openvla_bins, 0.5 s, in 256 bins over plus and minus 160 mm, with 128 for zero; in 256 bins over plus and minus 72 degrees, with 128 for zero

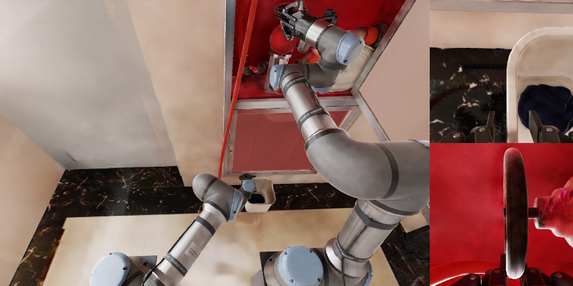R 241 -475 765, -48 -68 55, 2 62 79, 15. L 219 350 1485, 7 34 94, 100 -7 -5, 40. Camera 1570, -2 -62 -79

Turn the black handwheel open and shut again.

125 127 128 128 132 134 78 128 128 128 128 128 128 116
